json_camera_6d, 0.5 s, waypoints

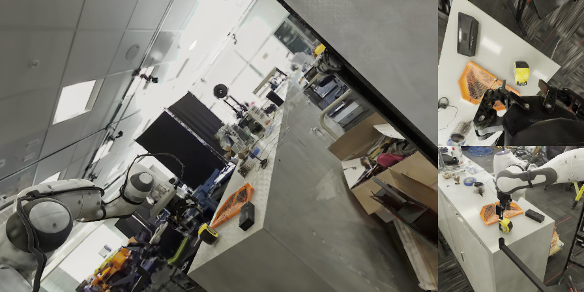R -98 317 933, 76 65 7, -65 76 0, 87. Camera 317, -75 -66 -7
{"arm": {"position": [-0.098, 0.317, 0.933], "rotation": [0.054, 0.049, -0.997, -0.651, 0.759, 0.002], "gripper": 0.087}}

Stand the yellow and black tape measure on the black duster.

{"arm": {"position": [-0.079, 0.341, 0.930], "rotation": [0.014, 0.098, -0.995, -0.657, 0.751, 0.065], "gripper": 0.087}}
